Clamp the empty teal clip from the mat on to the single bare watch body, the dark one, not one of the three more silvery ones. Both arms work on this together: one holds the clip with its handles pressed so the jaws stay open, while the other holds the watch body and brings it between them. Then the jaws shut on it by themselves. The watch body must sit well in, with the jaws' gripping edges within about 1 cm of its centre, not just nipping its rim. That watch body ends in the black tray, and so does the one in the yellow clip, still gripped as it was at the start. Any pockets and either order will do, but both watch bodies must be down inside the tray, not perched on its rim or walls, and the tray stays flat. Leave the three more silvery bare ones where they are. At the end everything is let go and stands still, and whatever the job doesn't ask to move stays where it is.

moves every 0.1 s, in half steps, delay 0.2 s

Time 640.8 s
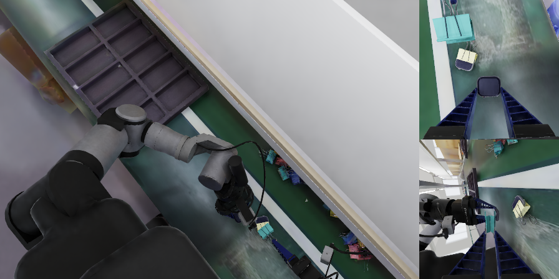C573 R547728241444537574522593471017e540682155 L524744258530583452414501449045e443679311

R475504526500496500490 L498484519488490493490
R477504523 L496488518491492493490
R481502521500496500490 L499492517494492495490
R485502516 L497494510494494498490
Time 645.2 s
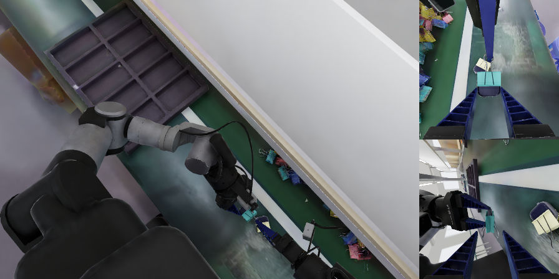C573 R536729253439536570524593473048e539686162 L528735261547569446425499434045e431679313

R504498495 L482500519
R506496492 L467500538
R509494489 L459502555499486502490
R509494489 L460500557500474503490
R507496491 L462502551500476503490
R509496489 L465500551500478503490
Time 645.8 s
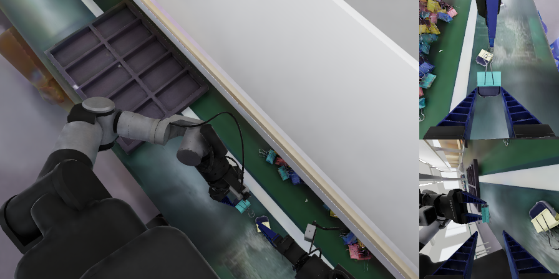C573 R537728252439536570524593473048e539685162 L522735270550570449429499429045e424676315

R510496487 L463502560499474504490
R510496487 L467502558499474504490
R510494487 L467502558501474506490
R512492484 L466500560502474504490
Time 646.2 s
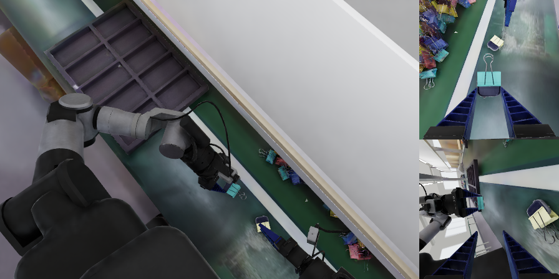C573 R539728250439536570524593473048e540684161 L515735282556571458444497417045e412672316

R512494484 L465502557500476503490
R512494484 L465502557500476503490
R514492483500502500500 L465502561501474506490
R516492482 L465502557501476506490
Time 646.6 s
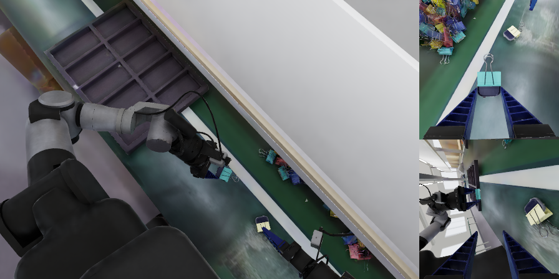C573 R541726248439536570524593473048e541683160 L508736294561573470460495408045e403668315

R515492481500504500500 L467502558500474503490
R516492482 L465502561500474503490
R515494481500506500500 L464502558502476504490
R516492482500506500500 L466502560502474504490
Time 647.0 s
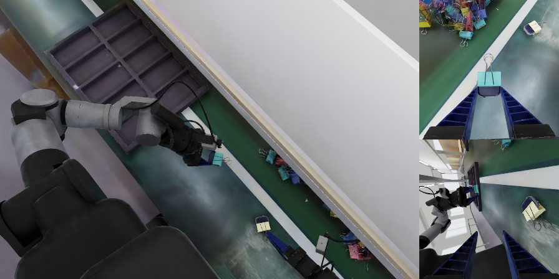C573 R544725244440536572523593472048e541682157 L500736308563576483481494402045e395663314

R515494481500506500500 L463502560499474504490
R516492482 L464502558501476506490
R515494481500504500500 L465502561501474506490e480494487
R518494481500506500500 L465502561502474504490e480496484
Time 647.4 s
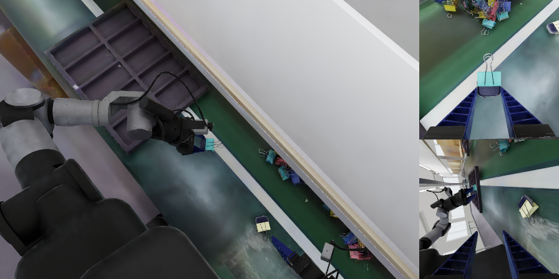C573 R547723241443536574522593472048e541681154 L494737319563578494497494400045e390659312

R515496481500506500500 L466504560502474504490
R515496481498506499500 L464502558501476506490
R516496480 L462502561501474506490
R516496482501504498500 L462502561502474504490
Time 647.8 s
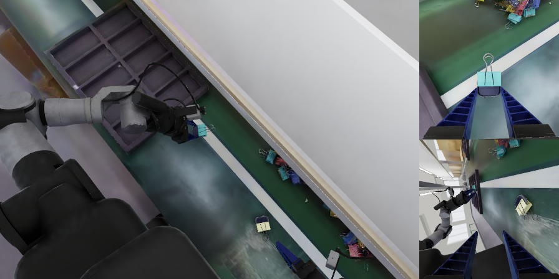C573 R550723237446536576521593470048e540680152 L486737332560580507519495402045e386658310

R516496482501506498500 L463504560500476503490
R516496480500506500500e502486481 L463504563501474506490
R518496481500506500500e505484484 L465502561501474506490
R516500480 L467500558500476503490
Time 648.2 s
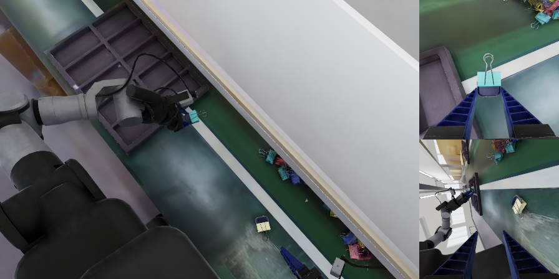C573 R553722234449536578520593470048e540679149 L479738344555582517535496406045e385657309

R515500481500504500500 L463502560502474504490
R515496484500506500500 L464504556501476506490
R510498487 L480502532500486503490
R505498494 L486498530502488501490
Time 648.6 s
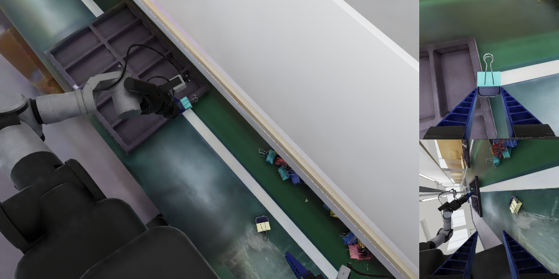C573 R556721231451536580519593469048e541677147 L472739356548583527552498414045e385658309

L485498529500488503490
L484498530502488501490
L489498524502490501490
L490498520500492500490
